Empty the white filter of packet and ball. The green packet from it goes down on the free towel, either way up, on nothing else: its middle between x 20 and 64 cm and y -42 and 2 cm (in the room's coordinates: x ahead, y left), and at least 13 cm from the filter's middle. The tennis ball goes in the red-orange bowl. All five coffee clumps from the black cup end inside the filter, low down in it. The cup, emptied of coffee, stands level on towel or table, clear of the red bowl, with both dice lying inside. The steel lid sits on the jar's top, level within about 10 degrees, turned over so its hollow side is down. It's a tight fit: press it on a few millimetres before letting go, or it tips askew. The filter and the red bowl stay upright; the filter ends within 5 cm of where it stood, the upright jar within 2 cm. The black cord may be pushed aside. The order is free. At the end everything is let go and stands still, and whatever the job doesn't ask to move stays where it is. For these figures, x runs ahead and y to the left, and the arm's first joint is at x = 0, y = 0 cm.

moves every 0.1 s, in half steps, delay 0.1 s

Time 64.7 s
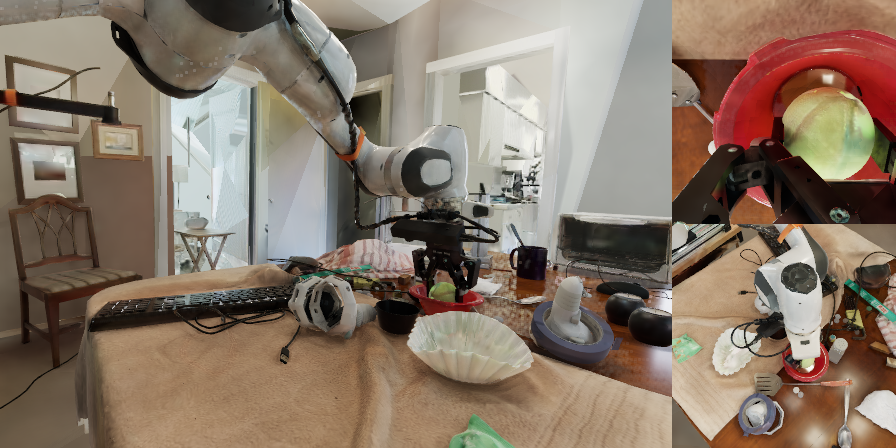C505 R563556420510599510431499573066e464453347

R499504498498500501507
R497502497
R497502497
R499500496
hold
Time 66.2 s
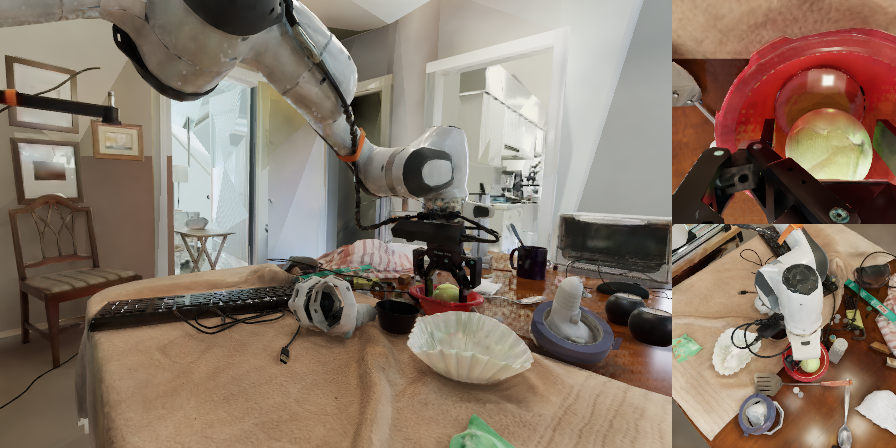C505 R564555420510599509431500572073e464452347

R449388487485482506460
R416410487473466509460
R391438486463452510467
R371474489454438512477
R361496490447428512486
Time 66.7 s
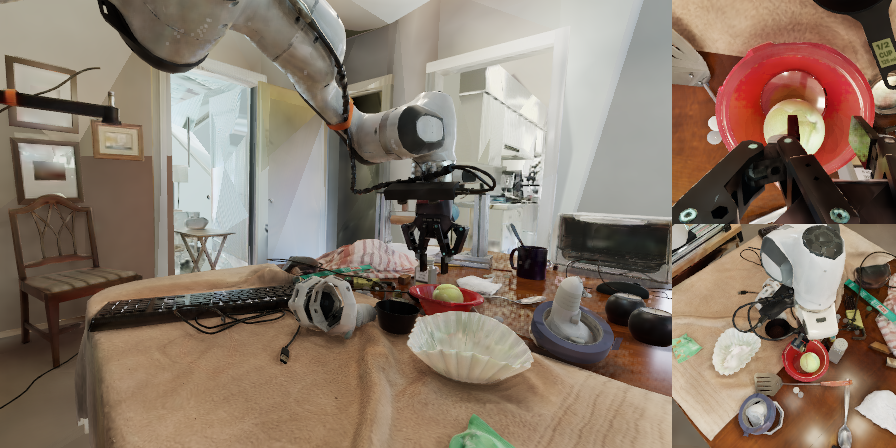C505 R549539420505600491416508553030e459446349

R385522489445424513500
R416538489447424512500
R458534490463446510500
R491526496481466505500
R506514500493482504500
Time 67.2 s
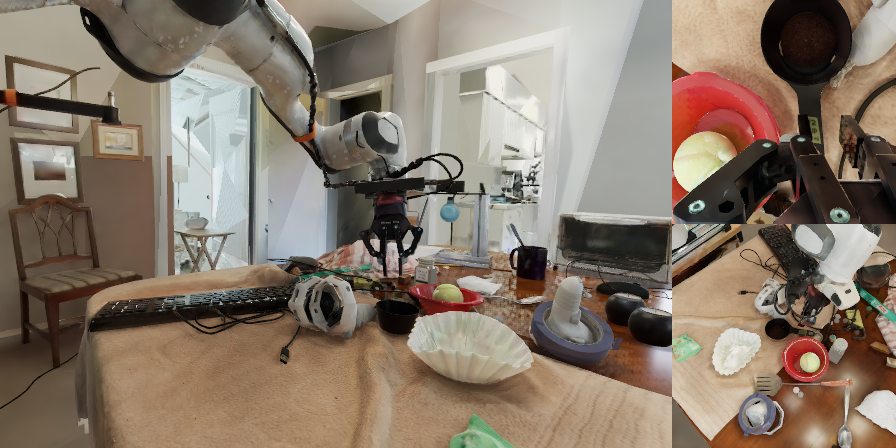C505 R535544418506594467403513520027e453448354

R510502499499488502500
R506496500499492502500
R503496503499492502500
R501498504
R501502504
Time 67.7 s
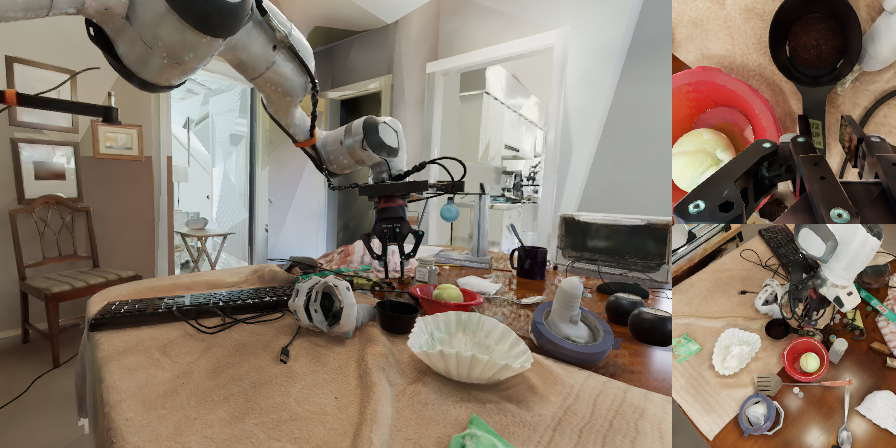C505 R536544418506594467402512516027e454451354

R501504502
R500504500
hold
hold
R496498501
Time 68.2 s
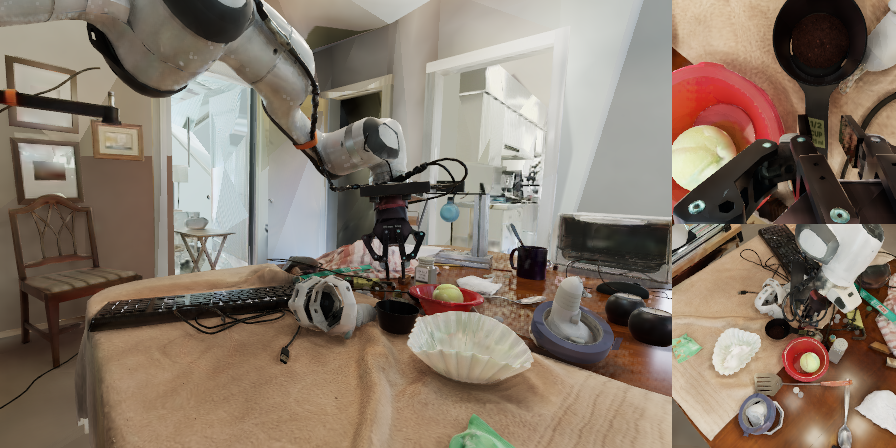C505 R537544418507594466402512515027e454452354

R494498502
R494500502
R496500501
hold
hold
hold
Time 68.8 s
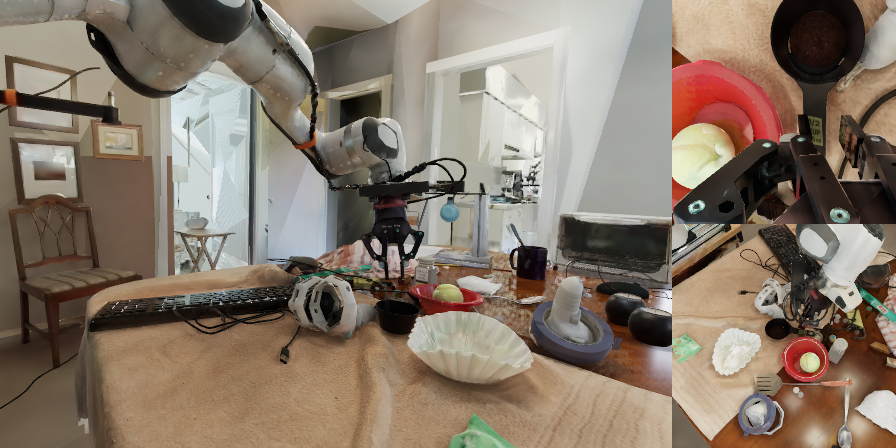C505 R536545418506594467402512515027e454452355

R500518492502502499500
R501536487504502499500
R502548483
R503554481506502498500
R502548483
R501542487
R501536489
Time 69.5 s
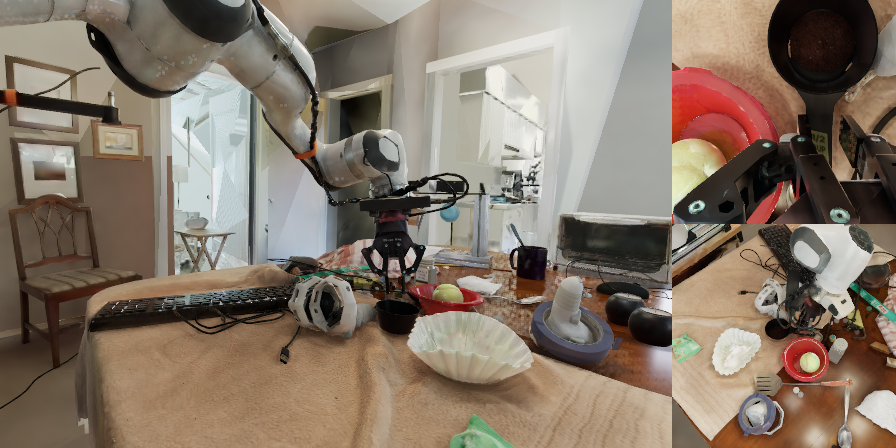C505 R537553415506594467402512515027e454452355

R502534491
R503524495
R501518498
R502512501
R501508504
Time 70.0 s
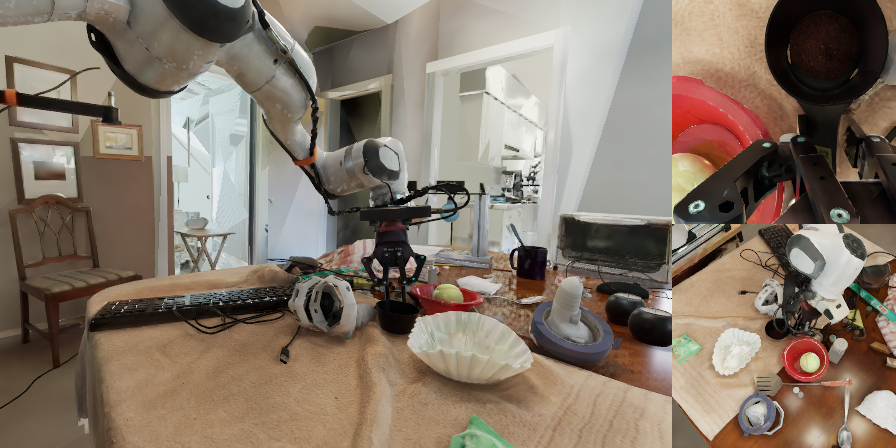C505 R537556414506594467402512515027e454452355

R501506504
R501506504
R501506502
R498504501
R496500501502502501472
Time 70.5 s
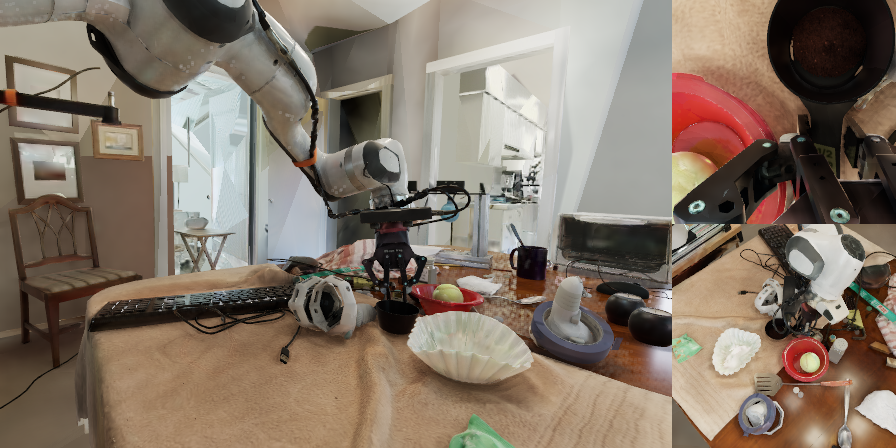C505 R537557414507595469402512515026e454452355

R496498501502502501472
R496496501501500502476
R496496501500500500479
R496496501500500500479
R498496499500500500479
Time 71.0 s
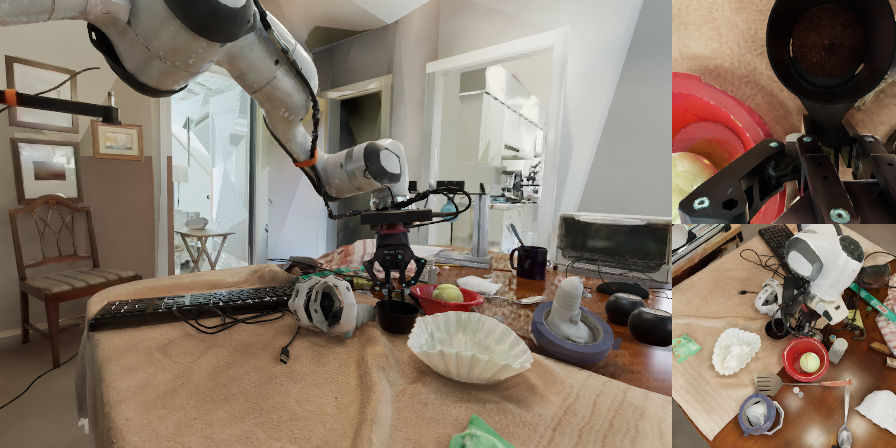C505 R537557414506595469402512516020e454451354

R498496499
hold
hold
hold
hold
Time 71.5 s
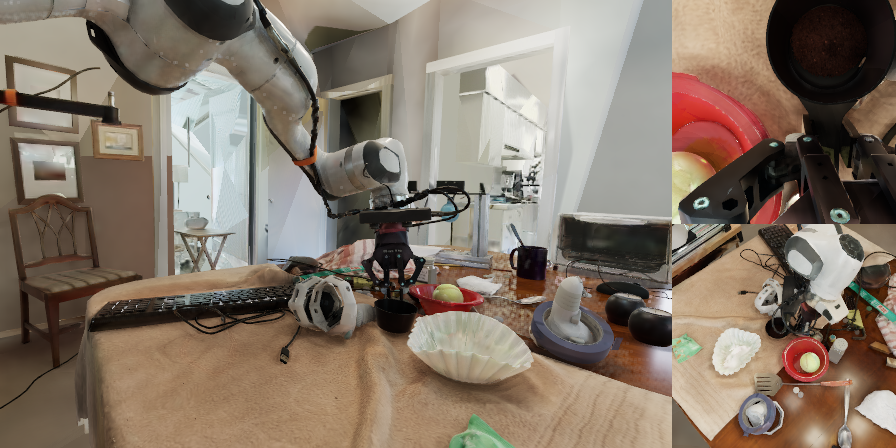C505 R536557414506595470402511516020e454450354

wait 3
R502470499
R501440502
R502404499502492499490
R498378494502486501490
R494376477505472505490
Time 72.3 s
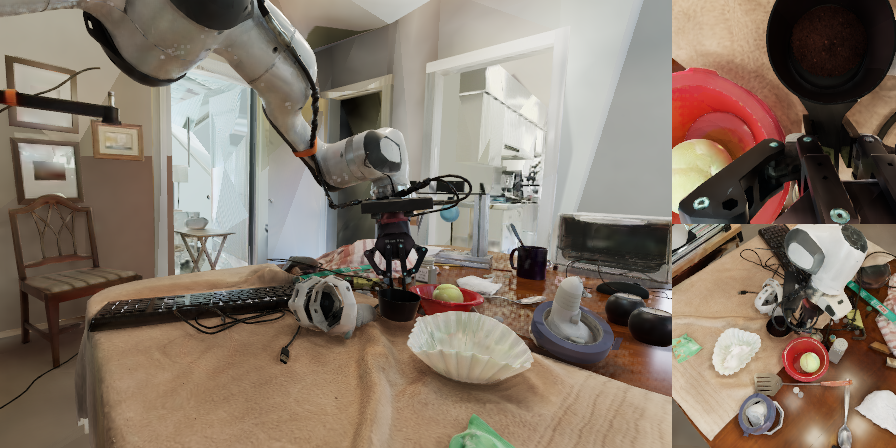C505 R539547416509596472402513515020e453445352

R490386463510462506490
R491420444517452508490
R492452430523446508490
R491474422529446509490
R492484415532448510490
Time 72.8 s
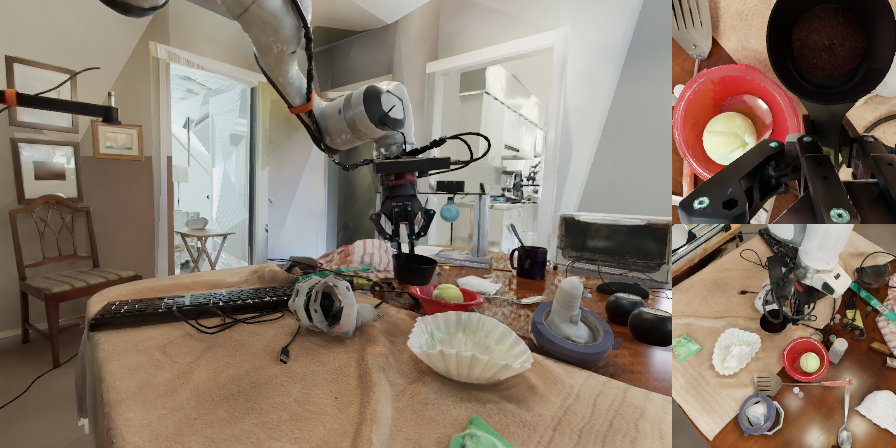C505 R541532410513598485401512491020e450427342

R491482420540458512490
R491476428547466514490
R496472437556476516490
R501468442561484519490
R506468447565490520490
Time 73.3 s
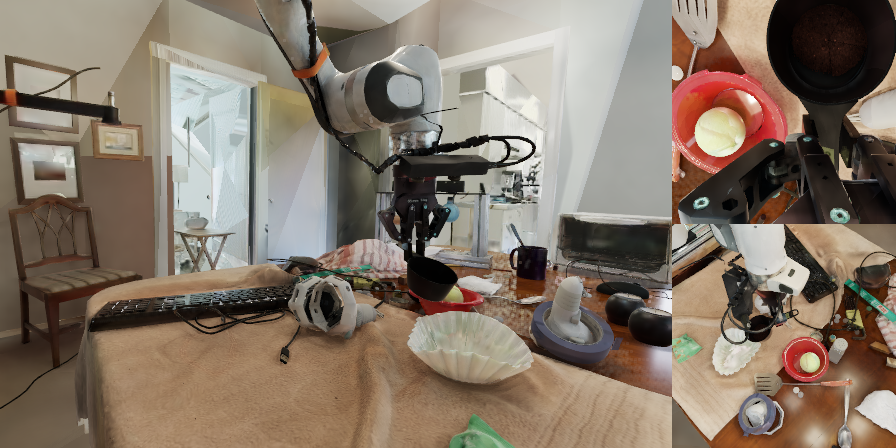C505 R541529398504599516404508475020e452414326

R511470449567494519490
R516476450567496517490
R519482454567498517490
R517486456567498519490
R520488459569496519490
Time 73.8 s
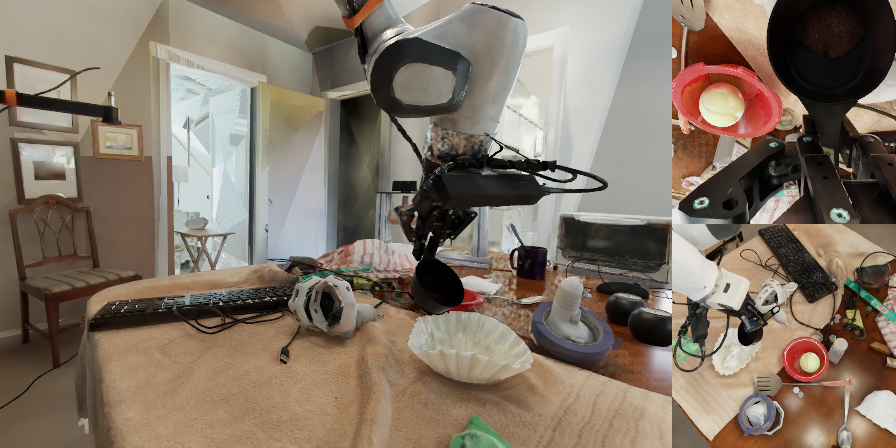C505 R542526387490581558403504478020e457410309

R525488462569496519490
R532494465569498517490
R538500465568498515490
R543502468568500515490
R550502470566500513490
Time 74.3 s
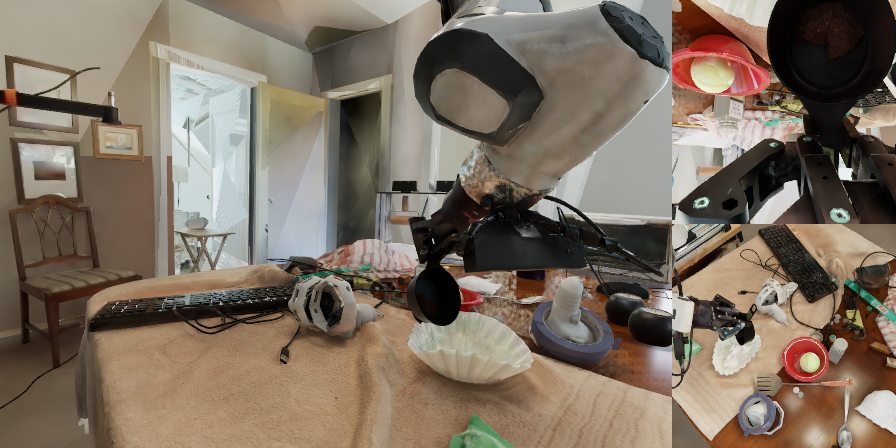C505 R541525378481555581402499478020e465414299

R554502471563502512490
R557504472561502511490
R558504470558502509490
R558504468556502510490
R557504466556504508490
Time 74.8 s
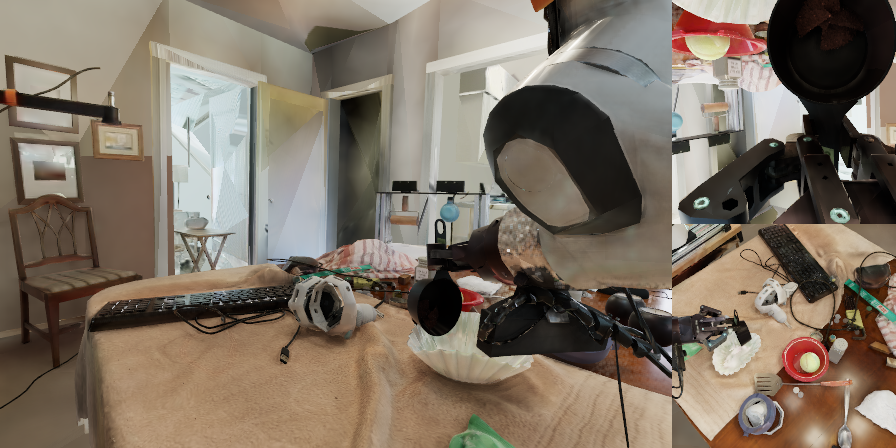C505 R544526370476522595403493477020e476426290

R553502475542504503490
R548502487529504499490
R543498497519502495490
R538494502512502493490
R533492501511502493490
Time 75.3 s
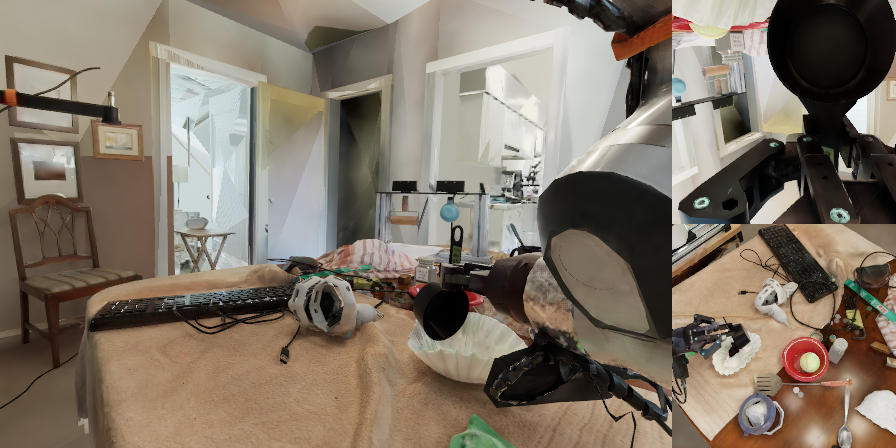C505 R547526368476510597403493477020e481434285

R532496498511502493490
R528500497509502494490
R521506494505502497490
R513506494
R505504495
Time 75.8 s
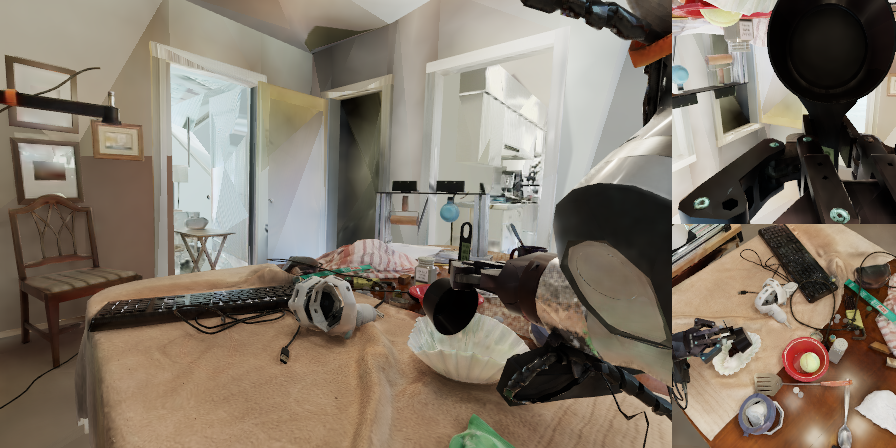C505 R551526368477506597403496478020e483437285

hold
R498496499
R496496501
R496496501
R496496501
R496496501
R496496501
R496496501
R496498501
R496498501
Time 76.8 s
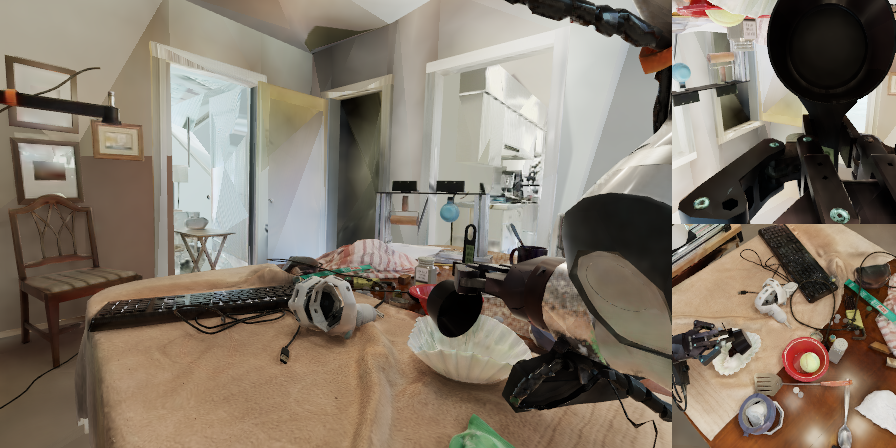C505 R551526368477506597403497478020e483438285

R496500499
R496502499
R495502497
R498502499
hold
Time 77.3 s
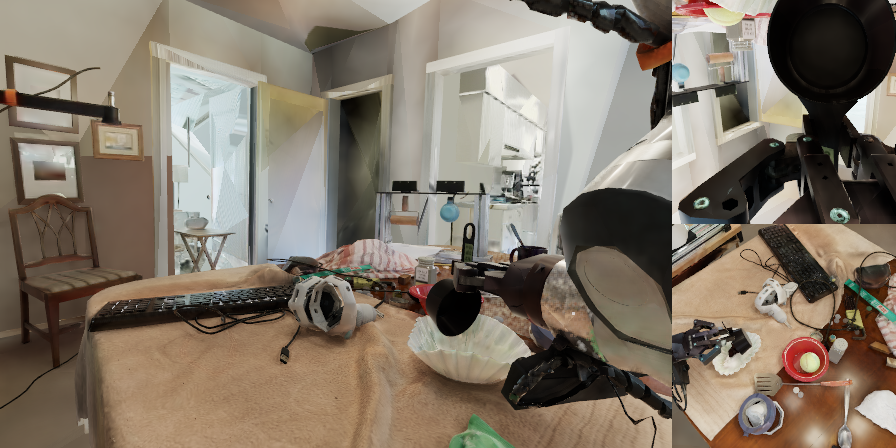C505 R551526368477506597403497477020e483437285

hold
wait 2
R494490522480500493490
R487480543459500486490
R477470562440500479490
R467460569429498475490
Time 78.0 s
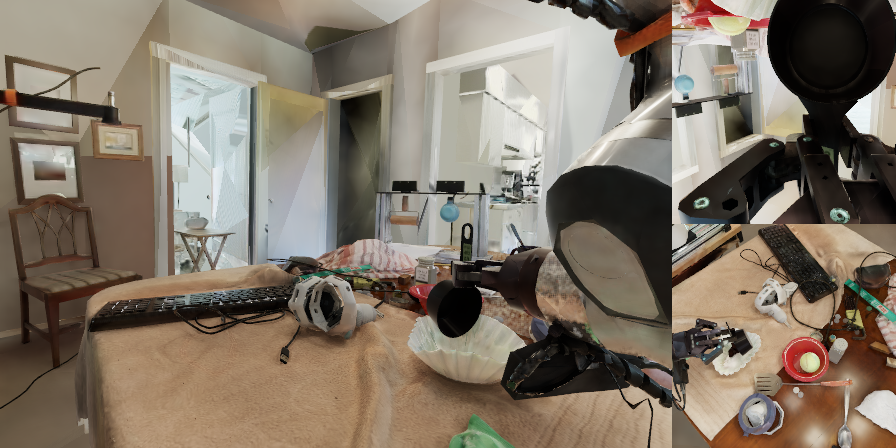C505 R551525374479524595402498479020e477429291

R460464569422496473490
R456476561420498472490
R459492555418498470490
R460504552418498470490
R464516553418498472490
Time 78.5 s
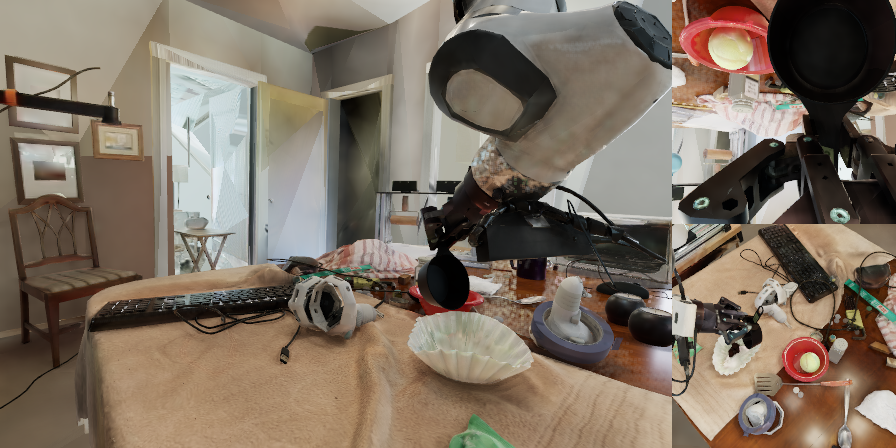C505 R545520387486567573403504477020e462413305

R471522553418500472490
R477534554418500472490
R481544555419500470490
R484552558419500470490
R492556564421500469490
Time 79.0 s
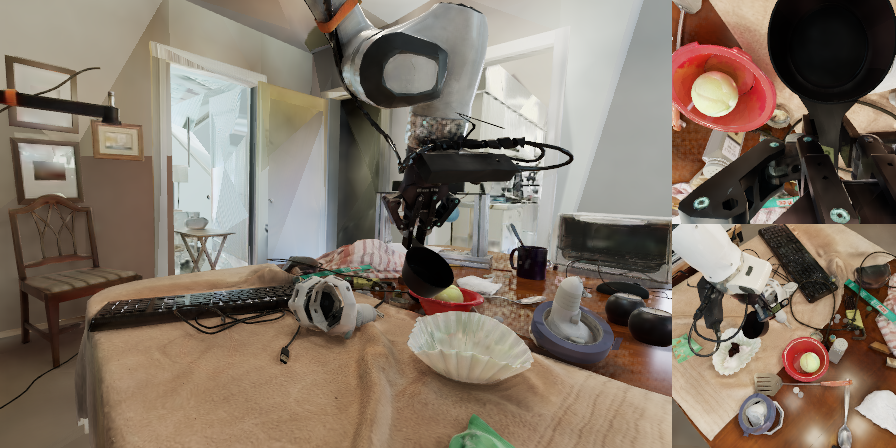C505 R537524397500596528404508473020e451410319

R492570572424500471490
R490586577424500473490
R492600570434500476490
R498610563443500480490
R513614542461500486490
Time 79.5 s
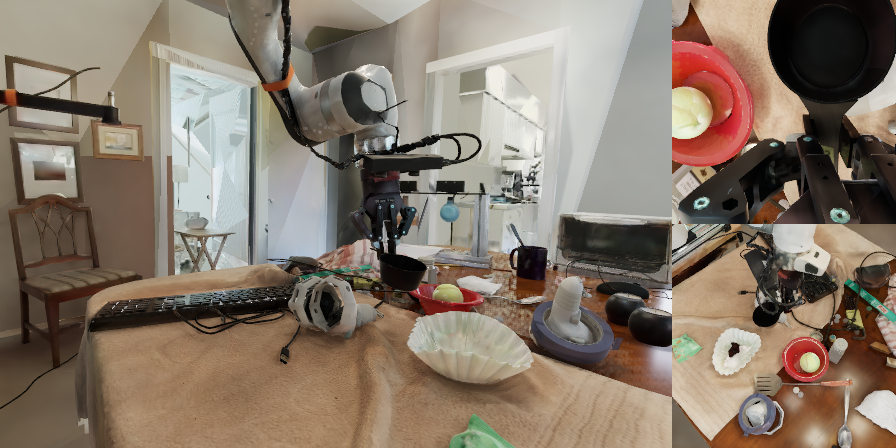C505 R528536410515598485405510469020e446419338

R526616520475500490490
R535606505484500494490
R534596497490498494490
R530580504495498495490
R523570508497498497490
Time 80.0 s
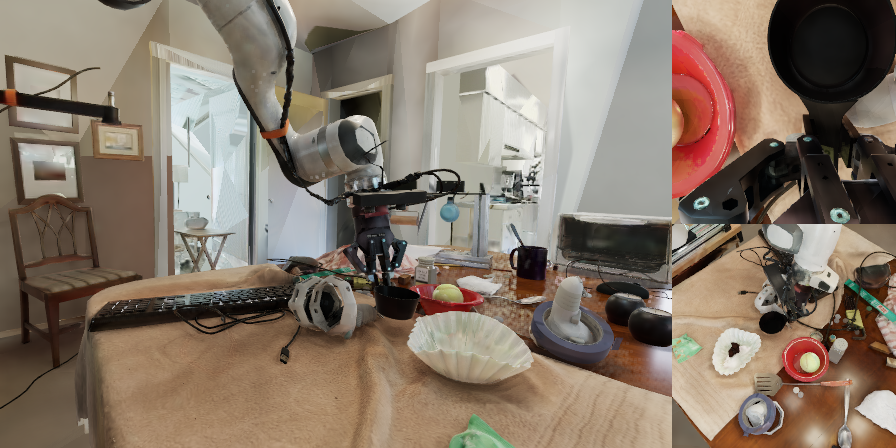C505 R529551410518596477405510469020e447429347

R520552511
R518538512
R518528512
R516524512
R515524510
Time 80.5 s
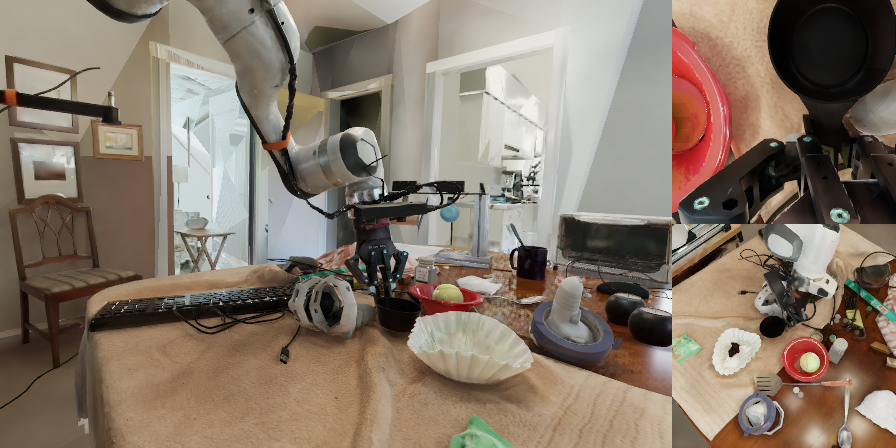C505 R530554410518596477405511469020e448432348

R515526508
R512526507
R508520508
R504510507498498501514
R500502506500498500512
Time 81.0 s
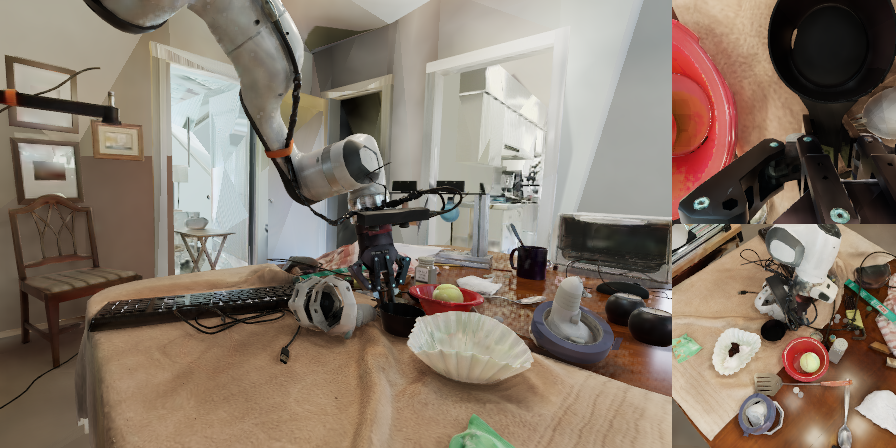C505 R532557411520595477406512468023e450435349

R496498501500500500512
R495498497498500501505
R495496495
R497496495
R495496495
R495496497
R497496497
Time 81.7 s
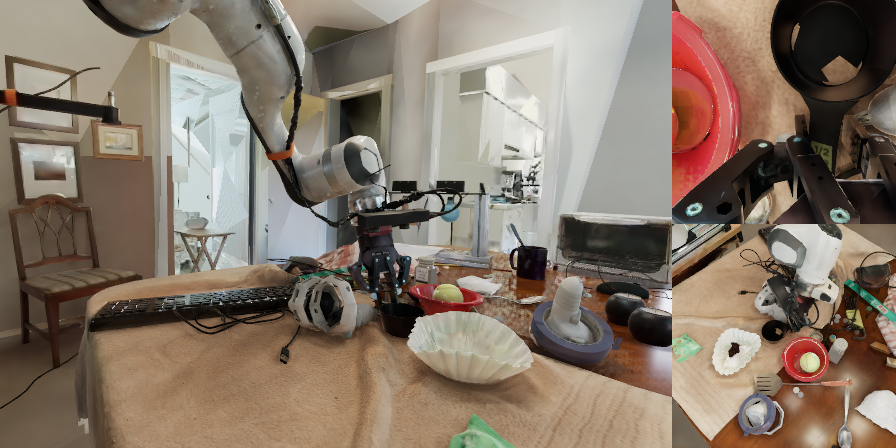C505 R532558411520595476406511468032e450435349

R498496499
R498496499
R498496499
R498496499
R498496499
R498496499
R498496499
R499496498
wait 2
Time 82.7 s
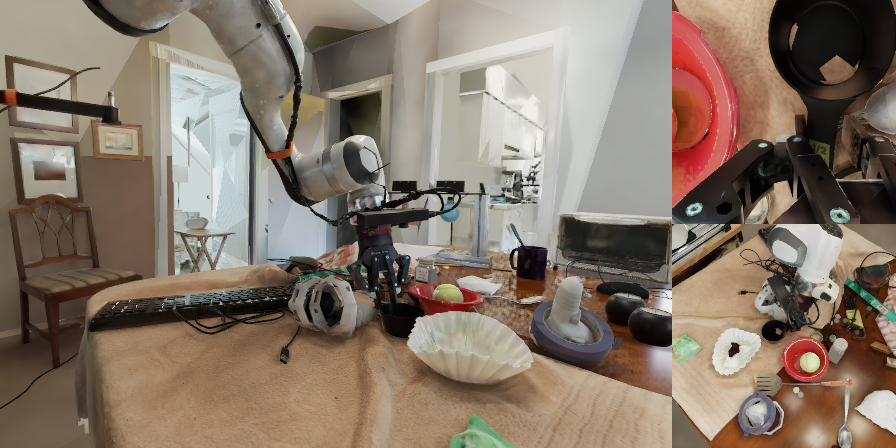C505 R532557411519595476406511468032e450434349

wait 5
R498466499
R496430501
R475410521503500505506
R455404539508500508506
R416426572512498513505
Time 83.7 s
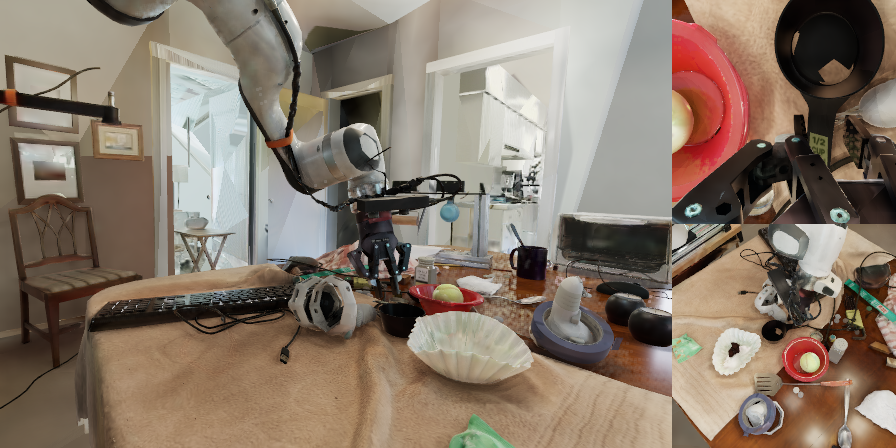C505 R531547413519595476406511468038e448431348

R385454597517498518500
R365482615518500520500
R358500621517500518500
R361508624515502517500
R366510627515502517500
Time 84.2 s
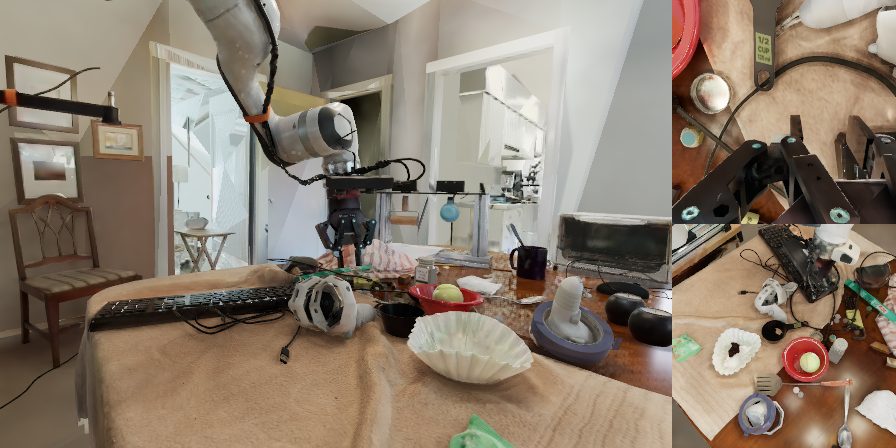C505 R507540431511598485406506468038e442427348

R374512631515502517500
R378518634515502517500
R397534625512502513500
R411546617509504510500
R447544587504504507500
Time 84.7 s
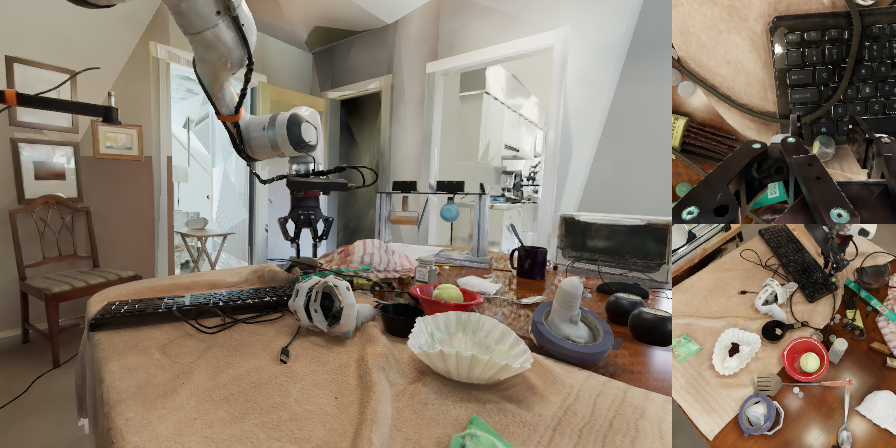C505 R482542452504600492405502468038e437431354

R477536560503504505500
R498524540503502505500
R507514527503502505500
R506508523503502505500
R506508521503502505500
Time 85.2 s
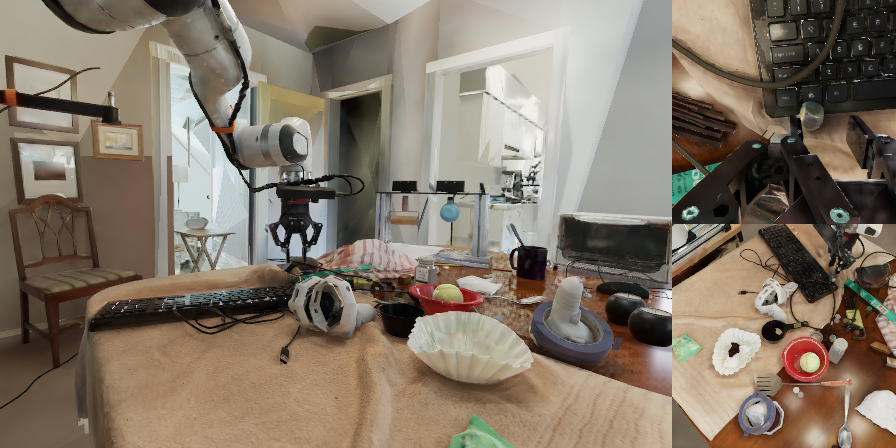C505 R480545456504600492405501468038e436436357

R505508519503502505500
R504506515
R501502512
R498498509
R497496503
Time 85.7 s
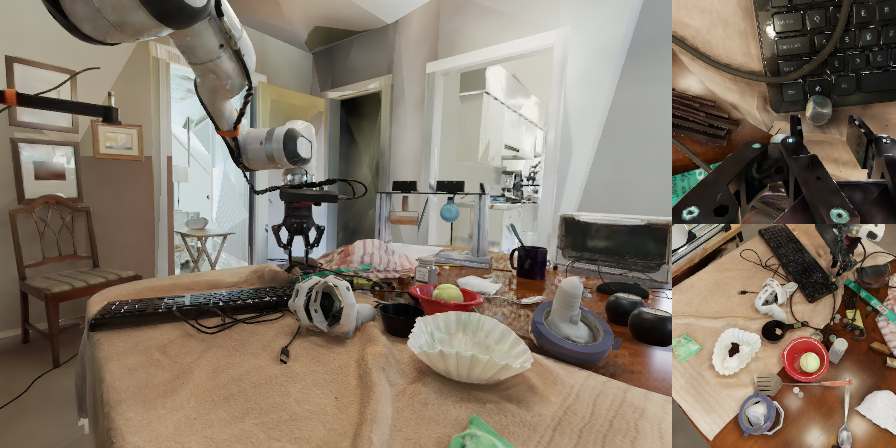C505 R481546458502600493405500470038e438439358

R498496501
R499498496
R499498496
R499498496
R499498496
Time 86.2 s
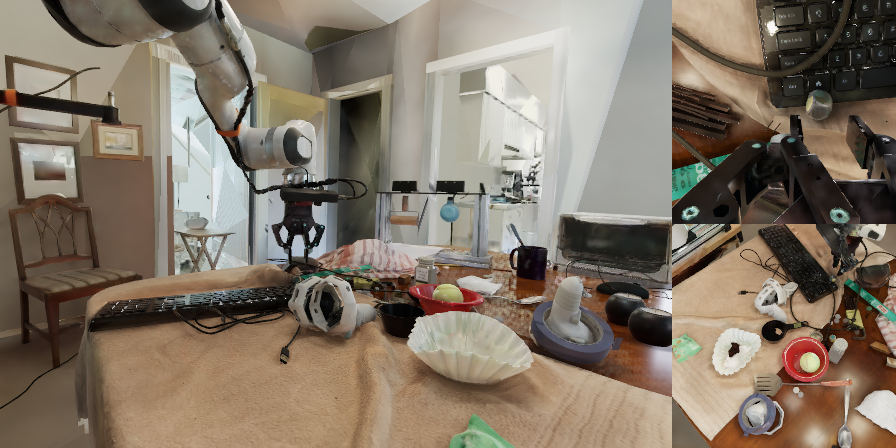C505 R481546459502600493405500469038e438440358

R499498496
R499498496
R499498496
R499498496
R498516494
R496532493
R496542493
R497550497
R501548502
R503546503
R503542505
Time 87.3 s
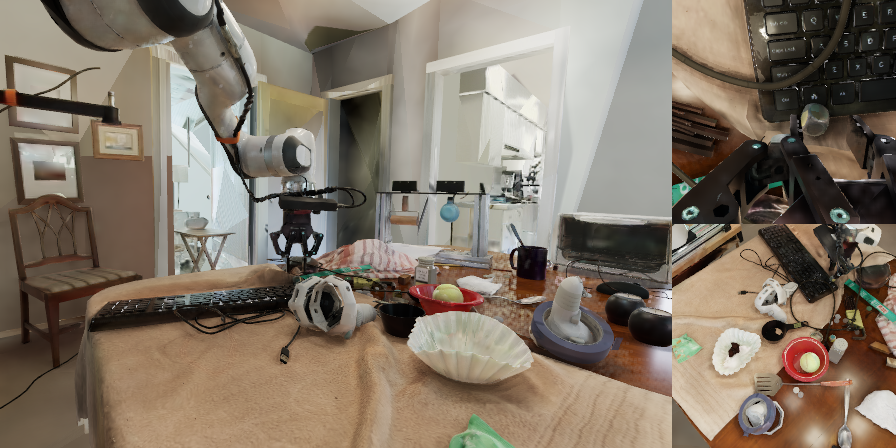C505 R479552457501600491405498469038e438441359

R503538505
R504528507
R504520507
R504512507
R505508509
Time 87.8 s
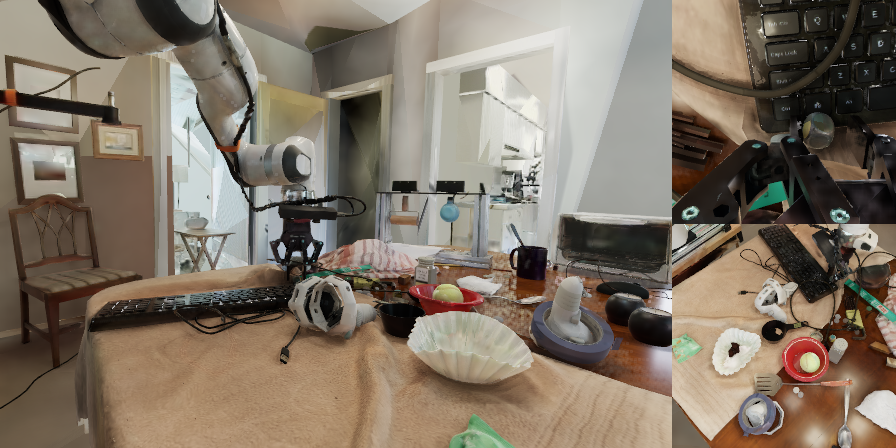C505 R480556456501600491405498469038e438443360

R505508509
R505508509
R503508505
R501508504
R500506500502500499462
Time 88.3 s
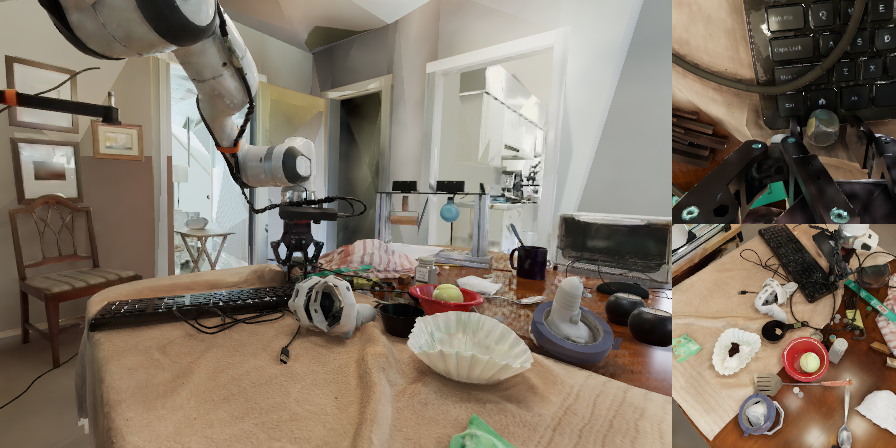C505 R480557457501600493405499469036e438443360

R500502500500500500462
R499498498500500500465
R502498499499500498474
R502498499499500498479
R500498500499500498479
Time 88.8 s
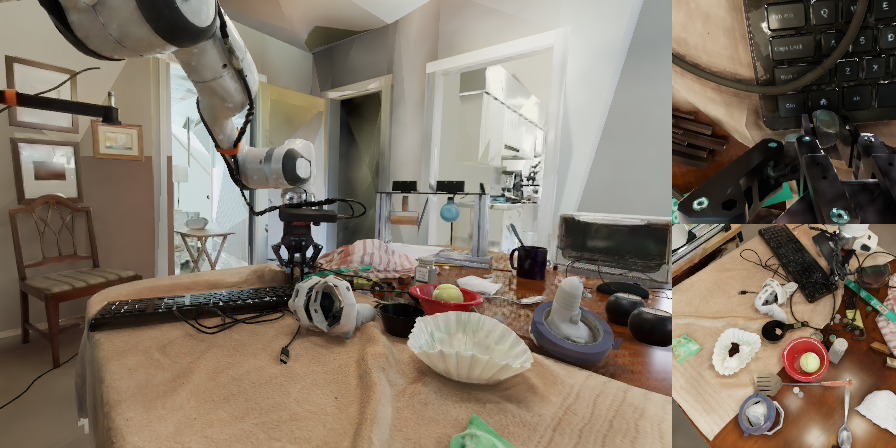C505 R480557458502600494405500469021e438443360

R502498499499500498479
R499498498
R499498498
R499498498
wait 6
R501496498
R501496498
R501496498
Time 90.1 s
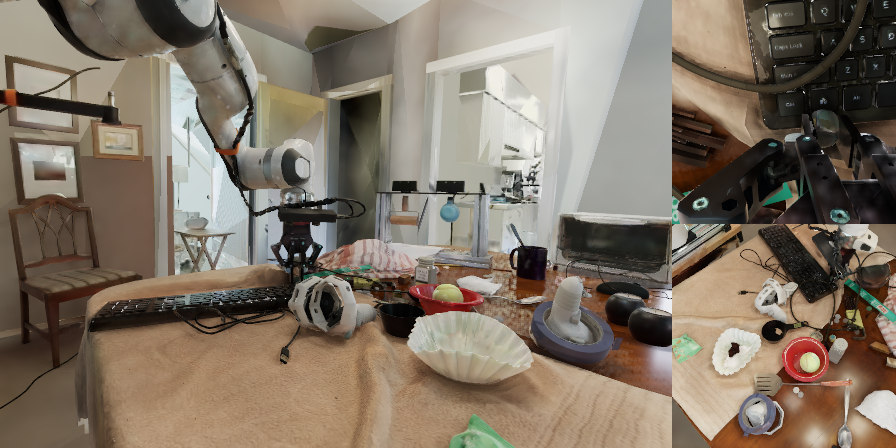C505 R480557458502600493405500469021e438443360

hold
R503464497500502500490
R503432497500506500490
R515402486502514501490
R521384470502522501490
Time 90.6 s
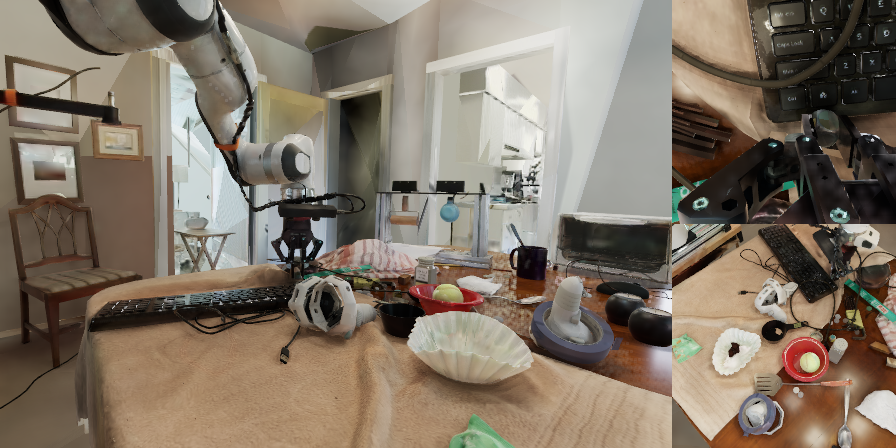C505 R481549458503600495404502473021e438438357

R548410431503530503490
R571442400503534505490
R592478372504538507490
R604500362506540507490
R607508360508540506490
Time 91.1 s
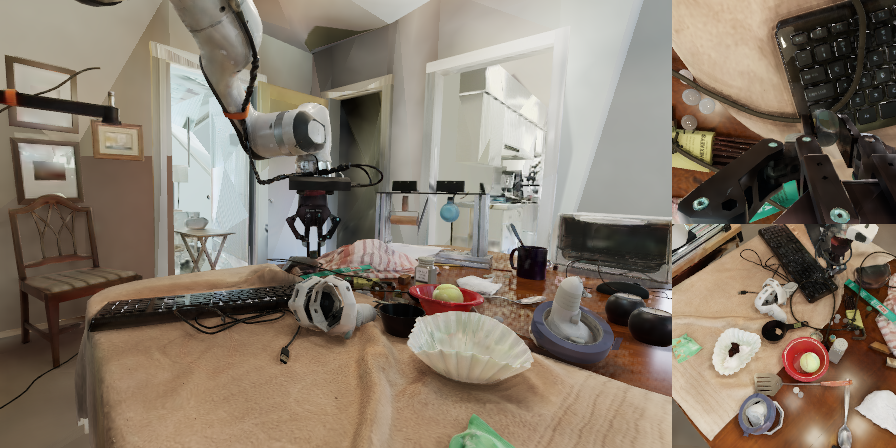C505 R496539443503600496400503491021e441427349

R604508362510540506490
R601506365509538504490
R600502370511538503490
R601502374511538503490
R603502375511538503490
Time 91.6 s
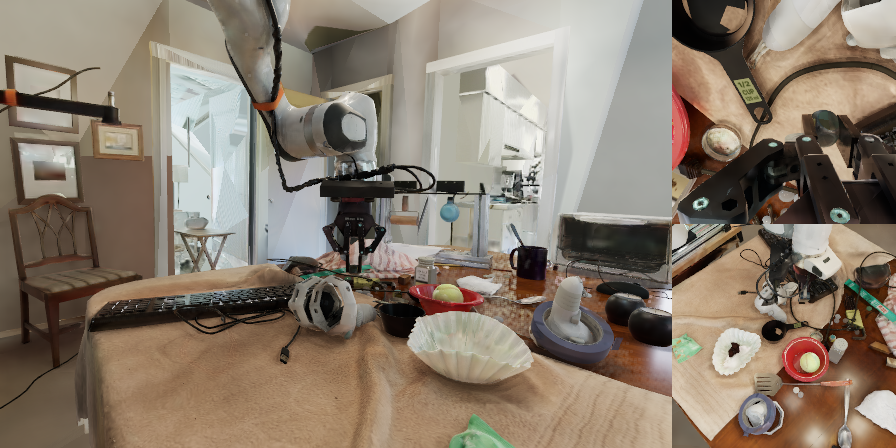C505 R521541414503600500402503519021e448420337

R601506382511536503490
R597510391511534503490
R568532428509524504490
R542554462509514502490
R517570502507504502490
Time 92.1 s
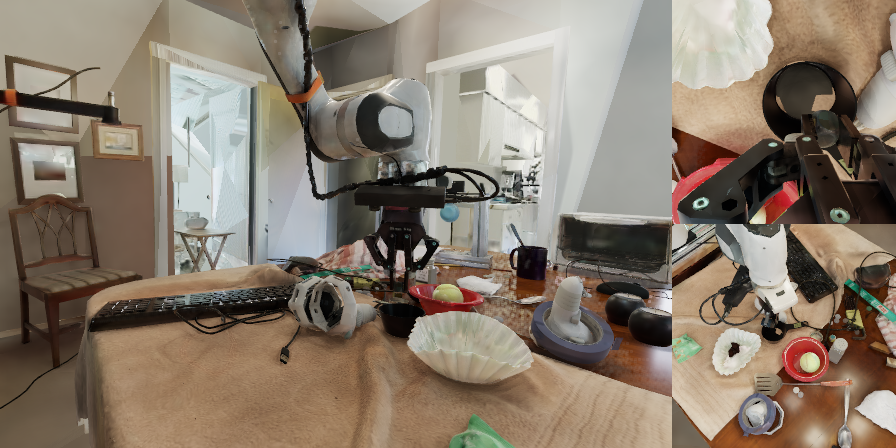C505 R536545394502600502407501538021e453419332

R507582525
R505580534505496503490
R509574535504496501490
R515550531
R518530530504498501490
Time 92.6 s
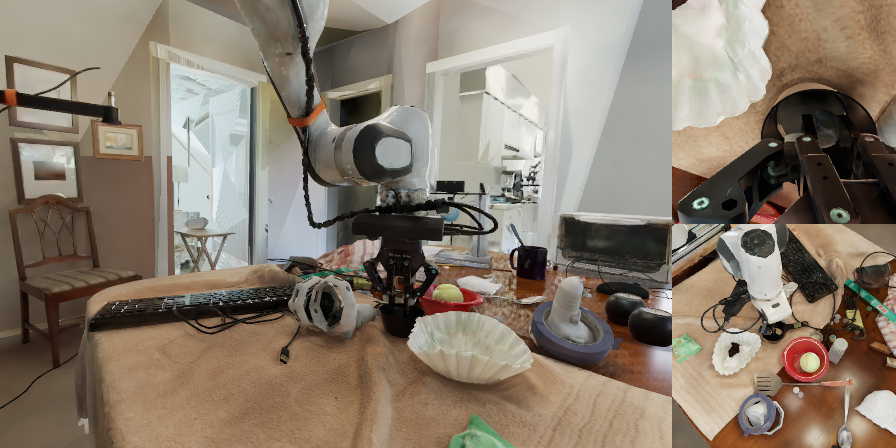C505 R534556395502600502407501538021e456422334

R520516528504498501490
R518508528507498502490
R517508526505498503490
R515510525505498503490
R514510521504496501514
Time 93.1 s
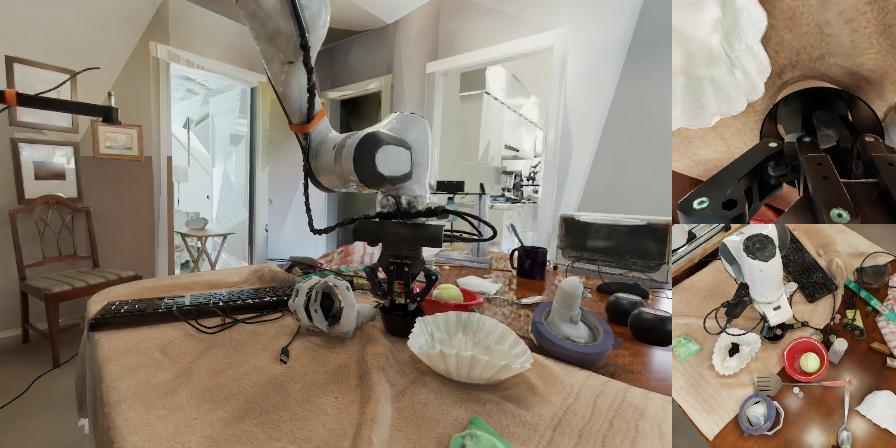C505 R535557396502600504408501538021e457424335

R512508515502496501506
R508504508502498501506
R505500503
hold
R497494497
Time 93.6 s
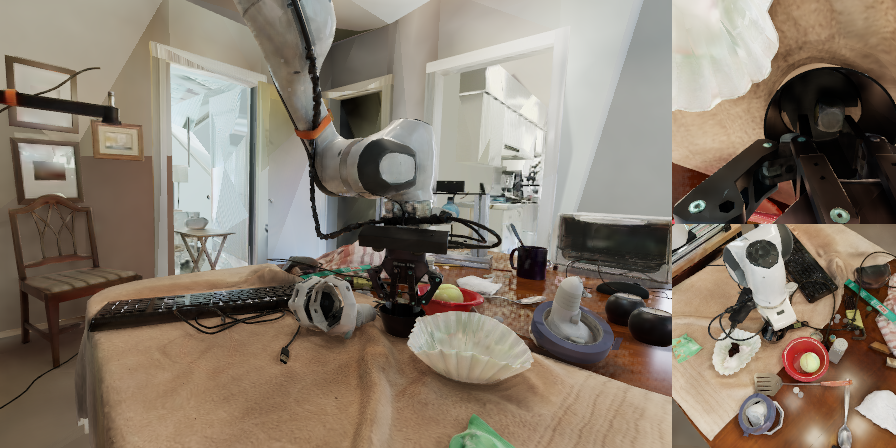C505 R537559398502600505407500537027e458427336

R495494497
R495496497
R495496497
R495496497
R495496497
R497496497
R497496497
R497496497
R497496497
R497496497
R497498497
